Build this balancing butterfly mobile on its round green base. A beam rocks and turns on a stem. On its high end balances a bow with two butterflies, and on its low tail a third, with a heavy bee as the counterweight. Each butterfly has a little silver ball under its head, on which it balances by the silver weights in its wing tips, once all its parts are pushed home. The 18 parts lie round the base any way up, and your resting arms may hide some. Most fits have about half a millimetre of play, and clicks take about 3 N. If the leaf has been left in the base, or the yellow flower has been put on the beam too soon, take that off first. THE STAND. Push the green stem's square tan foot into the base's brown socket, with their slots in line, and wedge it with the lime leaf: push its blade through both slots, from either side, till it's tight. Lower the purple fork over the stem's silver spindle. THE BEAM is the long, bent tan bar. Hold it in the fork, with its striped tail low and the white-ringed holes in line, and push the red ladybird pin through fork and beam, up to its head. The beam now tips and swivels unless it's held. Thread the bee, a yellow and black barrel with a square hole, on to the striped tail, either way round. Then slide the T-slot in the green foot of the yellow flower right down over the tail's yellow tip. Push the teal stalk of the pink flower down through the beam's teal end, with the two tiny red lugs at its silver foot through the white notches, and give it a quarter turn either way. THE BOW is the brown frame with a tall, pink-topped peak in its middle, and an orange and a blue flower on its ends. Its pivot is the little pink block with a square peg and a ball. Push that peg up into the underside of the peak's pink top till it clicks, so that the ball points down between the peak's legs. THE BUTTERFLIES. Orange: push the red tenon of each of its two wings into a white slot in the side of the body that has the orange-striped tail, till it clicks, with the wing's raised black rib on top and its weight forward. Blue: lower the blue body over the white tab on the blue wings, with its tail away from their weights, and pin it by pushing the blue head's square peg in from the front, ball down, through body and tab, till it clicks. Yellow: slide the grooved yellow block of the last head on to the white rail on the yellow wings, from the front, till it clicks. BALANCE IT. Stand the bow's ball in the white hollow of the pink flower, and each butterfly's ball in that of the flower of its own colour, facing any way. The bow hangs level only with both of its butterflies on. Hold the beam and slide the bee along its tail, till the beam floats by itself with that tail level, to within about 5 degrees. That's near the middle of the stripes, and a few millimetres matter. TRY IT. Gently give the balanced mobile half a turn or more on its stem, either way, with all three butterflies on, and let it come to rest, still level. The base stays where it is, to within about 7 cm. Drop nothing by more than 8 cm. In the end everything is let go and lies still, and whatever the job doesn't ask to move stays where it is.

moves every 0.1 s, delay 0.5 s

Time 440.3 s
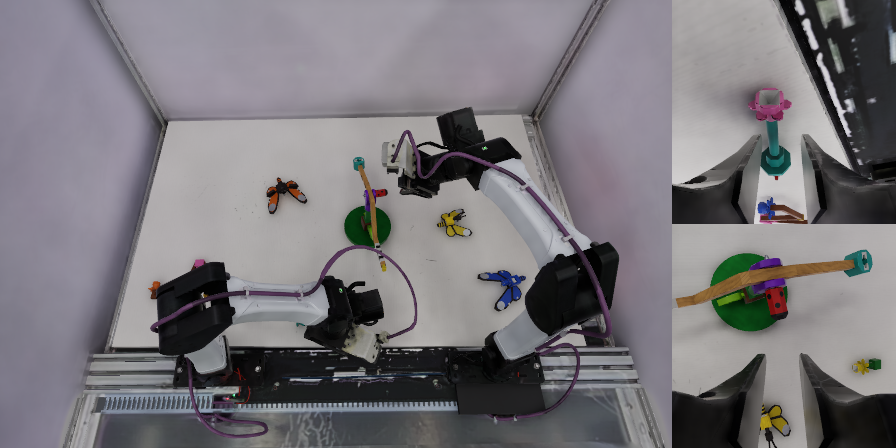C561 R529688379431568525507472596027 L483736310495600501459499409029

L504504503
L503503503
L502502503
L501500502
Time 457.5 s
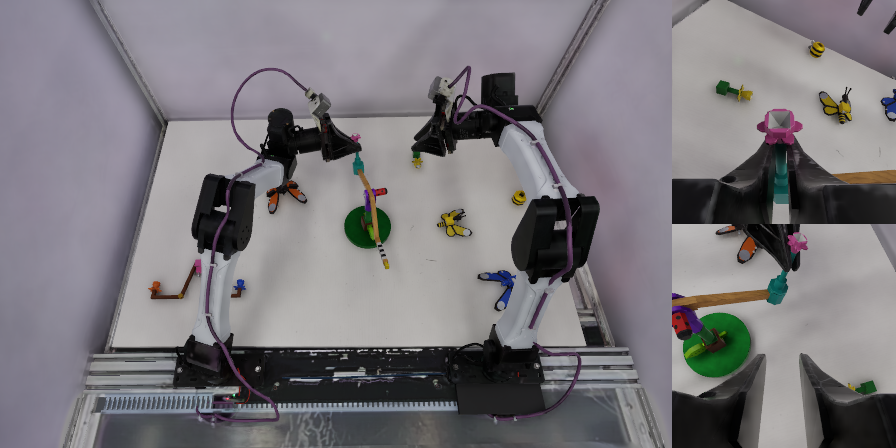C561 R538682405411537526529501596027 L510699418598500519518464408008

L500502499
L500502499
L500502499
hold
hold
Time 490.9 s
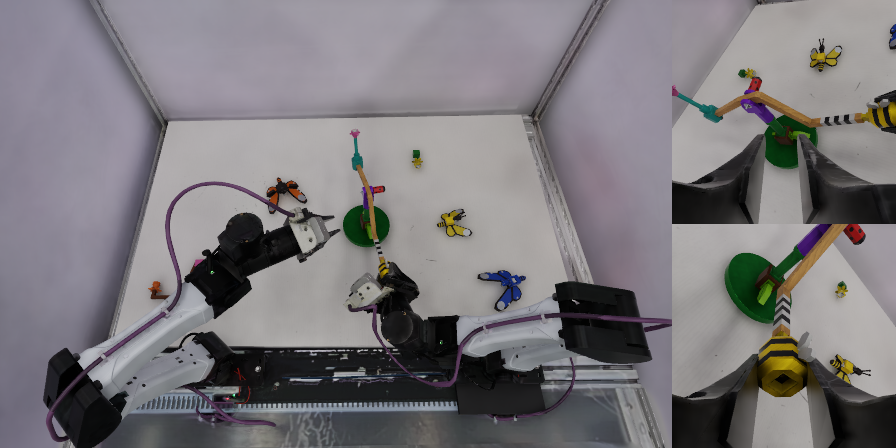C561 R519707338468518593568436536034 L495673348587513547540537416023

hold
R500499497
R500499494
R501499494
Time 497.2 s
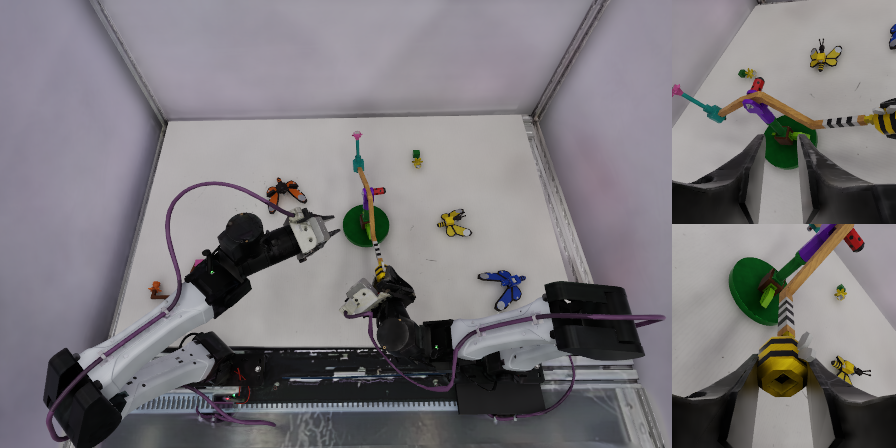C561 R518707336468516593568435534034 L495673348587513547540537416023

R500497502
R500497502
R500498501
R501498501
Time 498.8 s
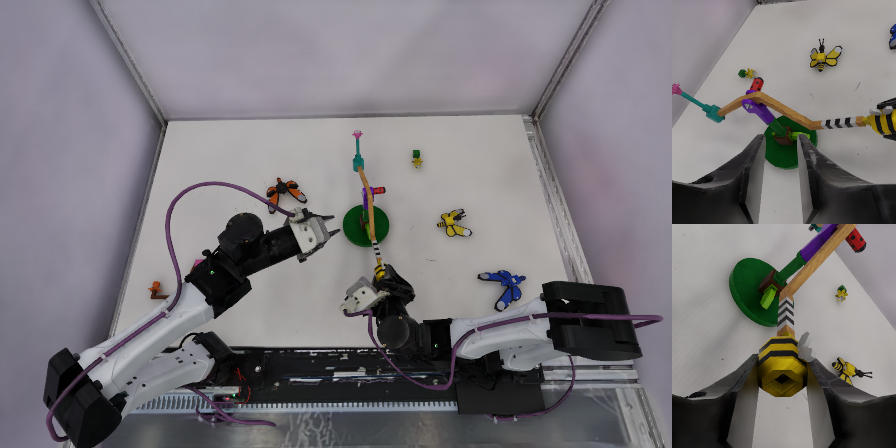C561 R517707336468516593568435535034 L495673348587513547540537416023

R497496501
R497496500
R497496500
R497496500
R497496500
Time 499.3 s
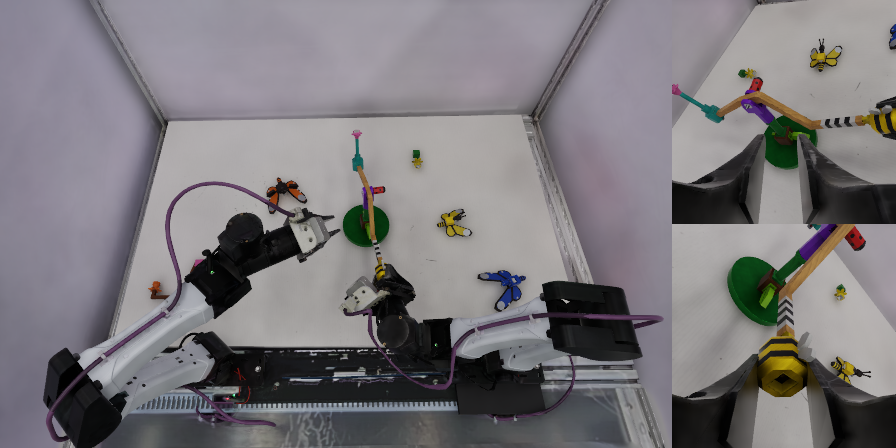C561 R518707337468516593568435534034 L495673348587513547540537416023

R497496500
R497497500
R497497500
R497497500
R498497500
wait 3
R500500498
R501499496
R501498495
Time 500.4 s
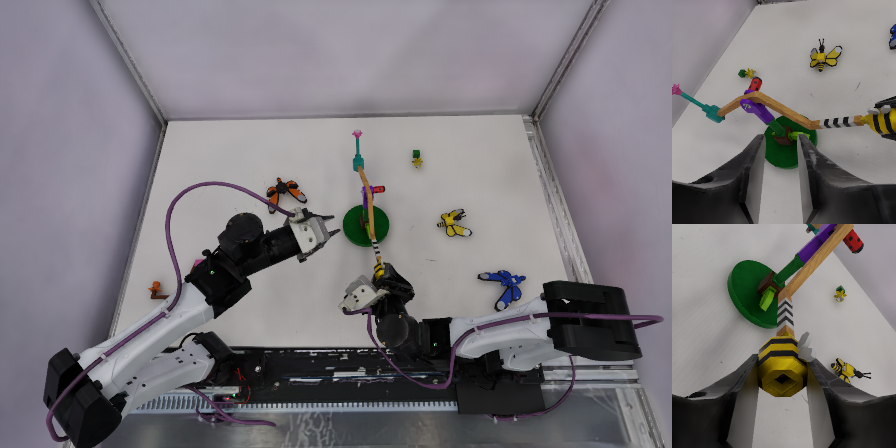C561 R517706337468515594569436534034 L495673348587513547540537416023

R501497493
R502497494
R503497495
R504497497
R504496498501503502490
R504496498501503502490
R504496498501503502490
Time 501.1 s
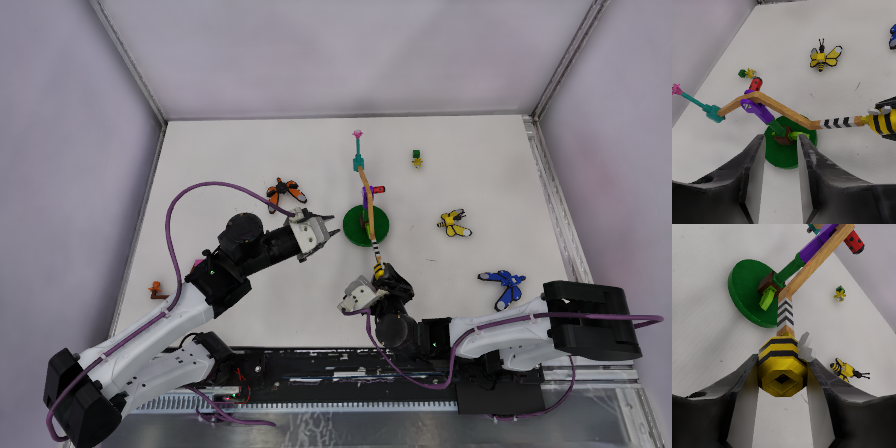C561 R517706336467516593567435535034 L495673348587513547540537416023

R504497498
R503498498
R501500498
R500502498
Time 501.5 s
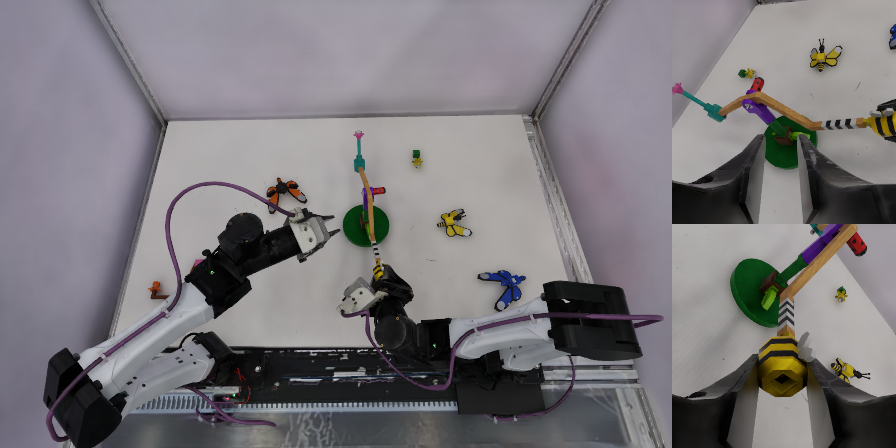C561 R517706336468516593567435535034 L495673348587513547540537416023

R499503499
R499503499
R499502499
R499502499
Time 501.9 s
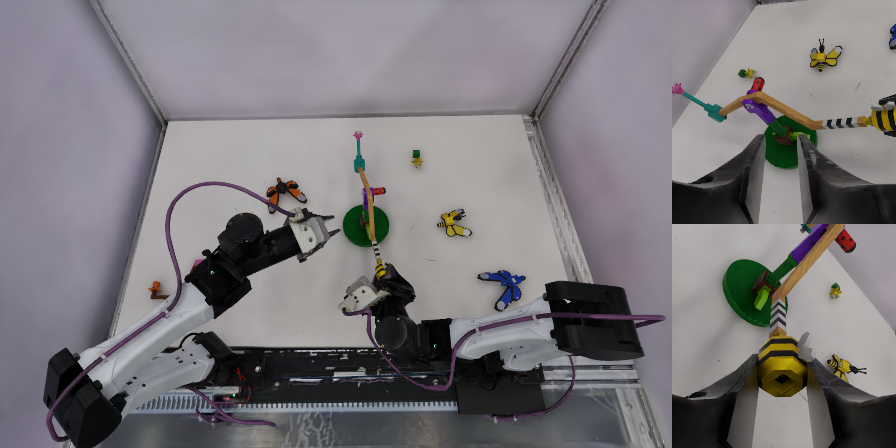C561 R518704336470514594570436532034 L495673348587513547540537416023

R499502500
hold
hold
hold
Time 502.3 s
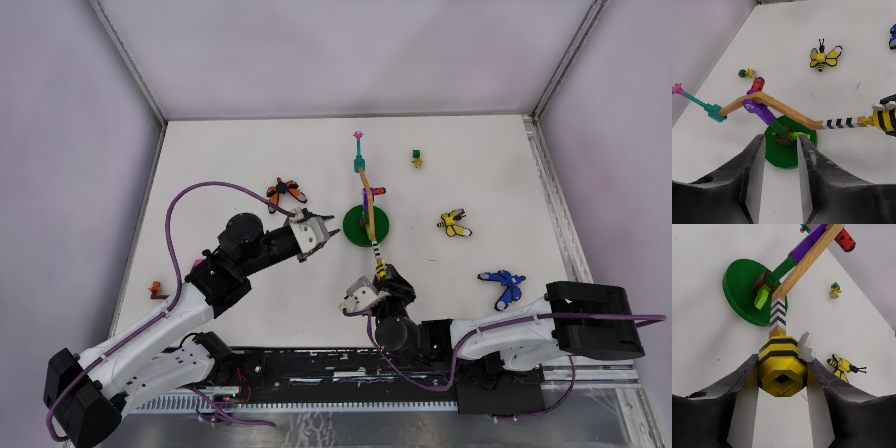C561 R518705336470515594570436532034 L495673348587513547540537416023

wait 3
R498501500
R497501500
R497501501
R497501501
R497501502
R497501503
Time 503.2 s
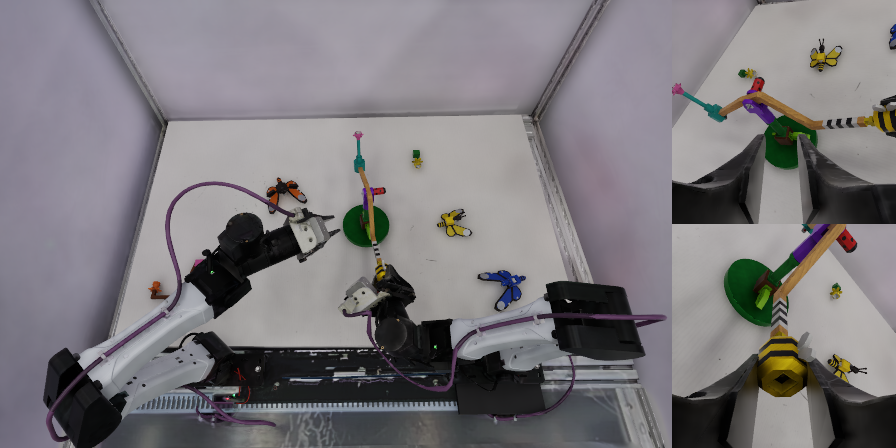C561 R518705335470515594569436532034 L495673348587513547540537416023

R498500503
R498500502
R498499502
R498499502
R499500502
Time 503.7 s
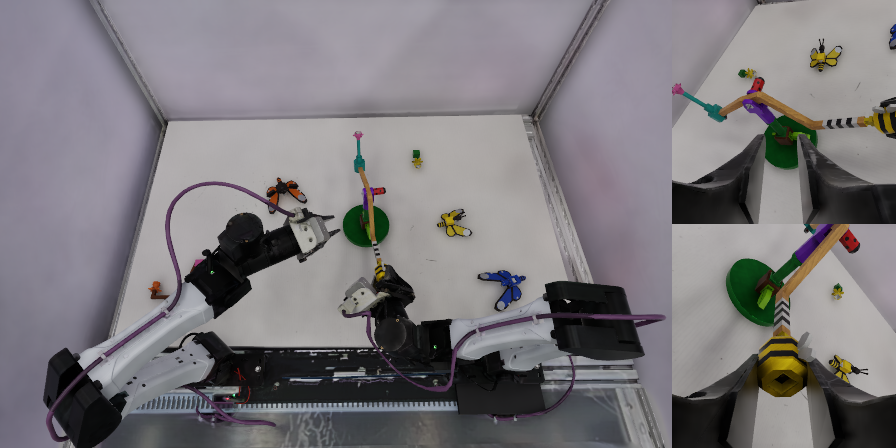C561 R517705335469515594569435533034 L495673348587513547540537416023

R499500502
R499499502
R500499501
R499498501
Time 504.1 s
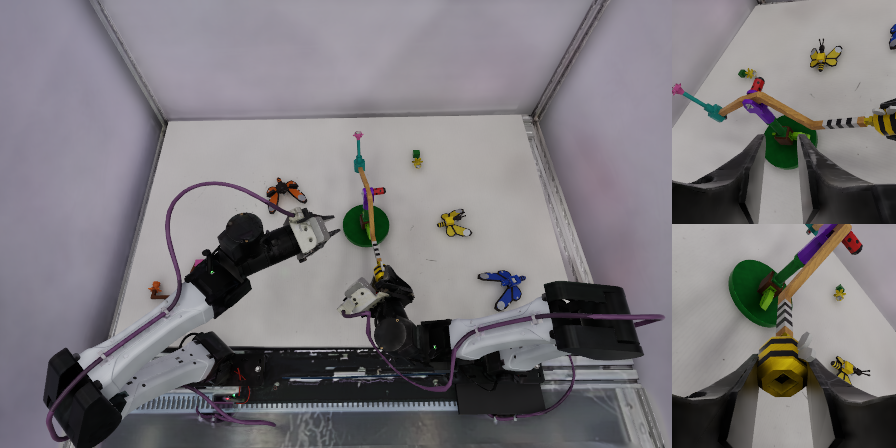C561 R517705335468515594569436534034 L495673348587513547540537416023

hold
hold
hold
hold
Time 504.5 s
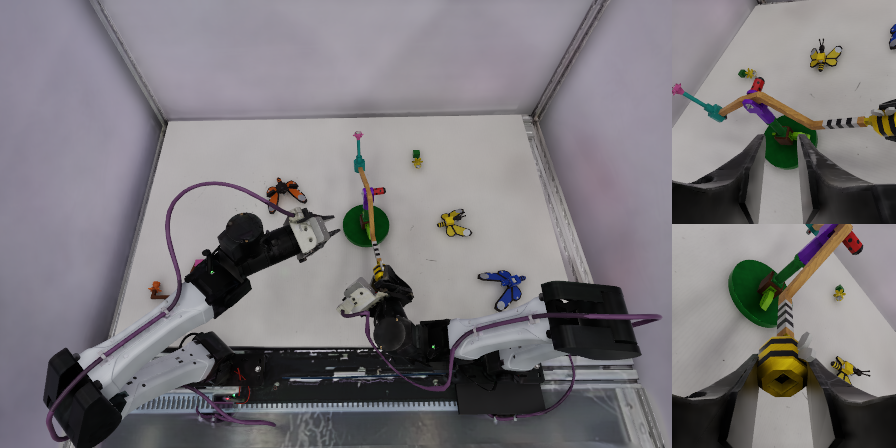C561 R517706336469515594569435533034 L495673348587513547540537416023

hold
hold
R501501501
R501501502
R501502503
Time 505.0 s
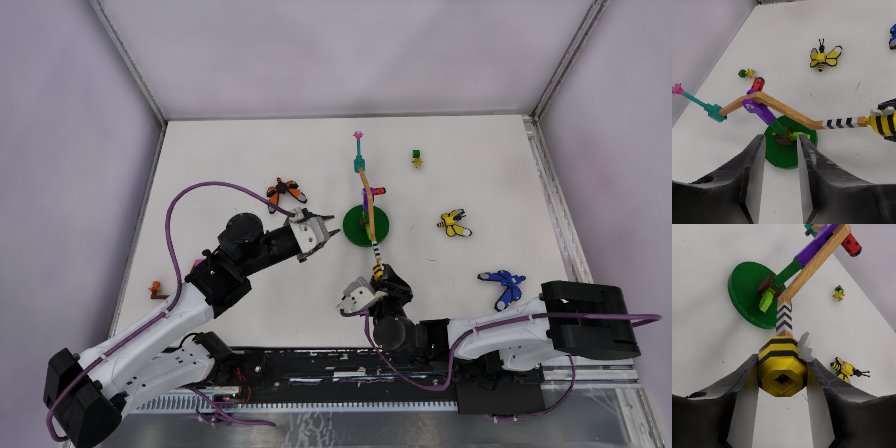C561 R516705336469515594569436533034 L495673348587513547540537416023

R501502503
R500503502
R501502502
R502502502
R503501502
R503501502
R503501502
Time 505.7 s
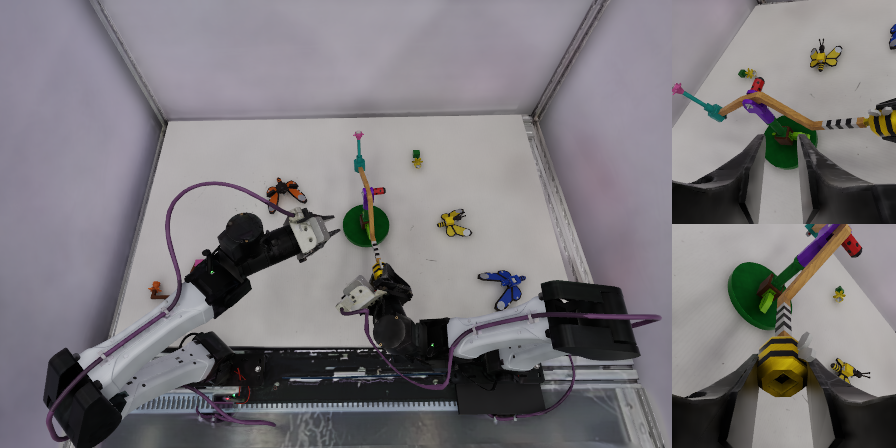C561 R516705336468515594569436534034 L495673348587513547540537416023

R504501501
R503502501
R503502500
R503502500
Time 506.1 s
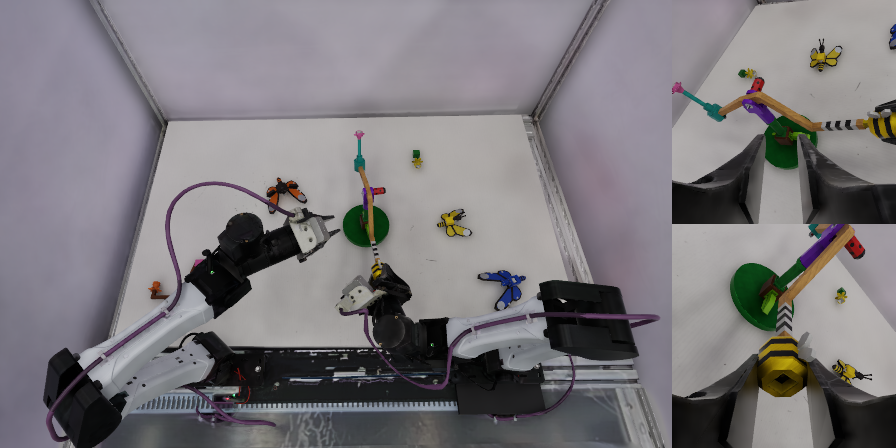C561 R516705337468515594569436534034 L495673348587513547540537416023

R503503500
R503502500
R502502500
hold
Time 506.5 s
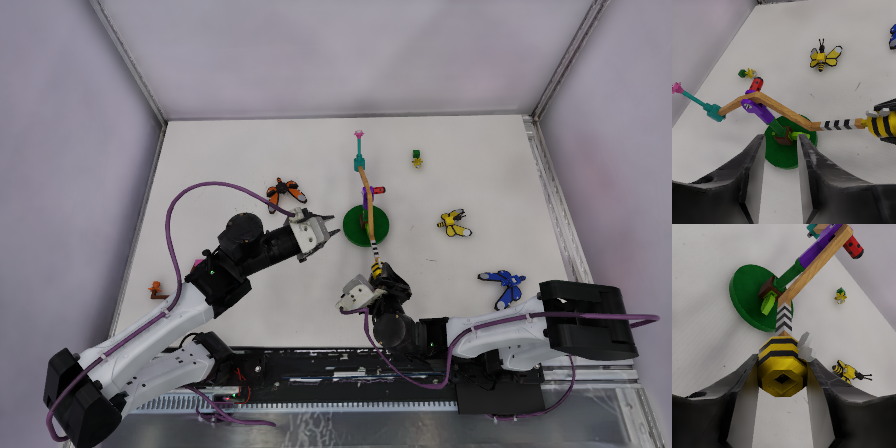C561 R516705337468515594569436534034 L495673348587513547540537416023

hold
hold
R501499499
R502499497
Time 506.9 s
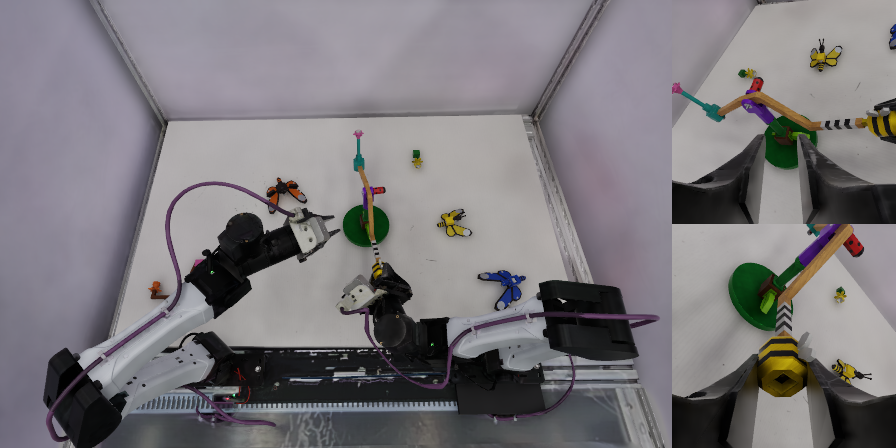C561 R516706337469515594569436533034 L495673348587513547540537416023

R502499496
R502500496
R502500496
R503500496
R503500497
R503500497
R502499497
R501499498
R500499498
R499499498
R498499498
R498499499
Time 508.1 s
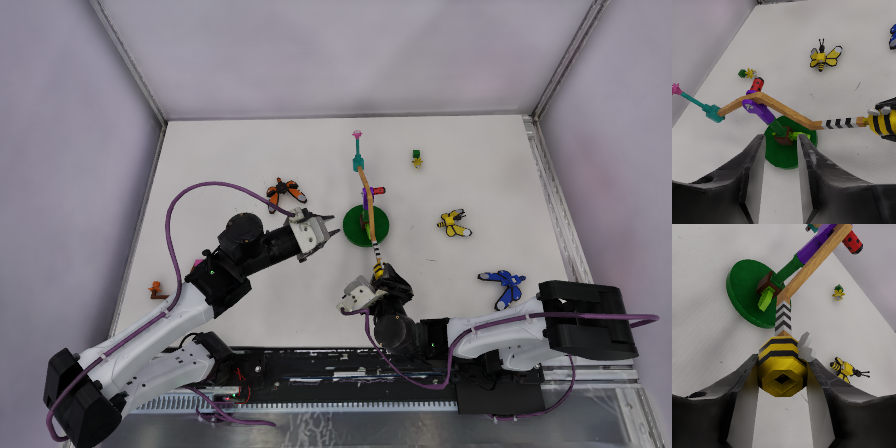C561 R517706337470515594569435532034 L495673348587513547540537416023

hold
hold
hold
R498500501
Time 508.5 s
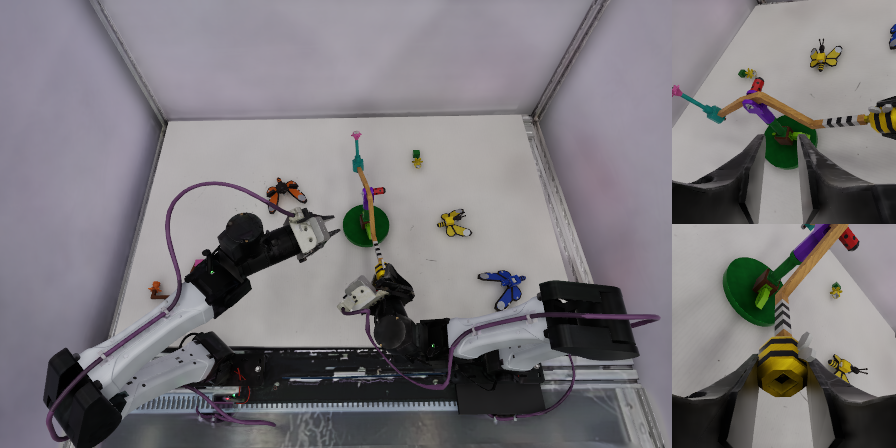C561 R518706336470515594569435532034 L495673348587513547540537416023

R498501502
R498501503
R498502505
R497502505
R497502503
R497502503
R498503503
R498503503
R498503503
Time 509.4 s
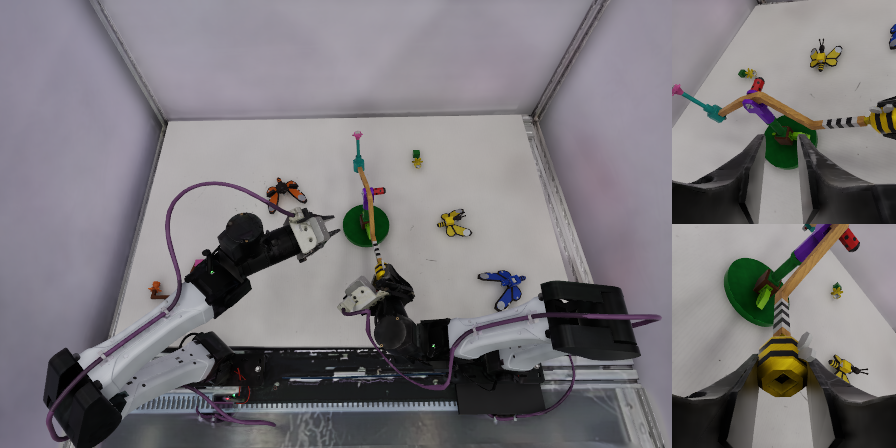C561 R517706336470515594569436532034 L495673348587513547540537416023

R498503502
R500503502
R500502502
hold
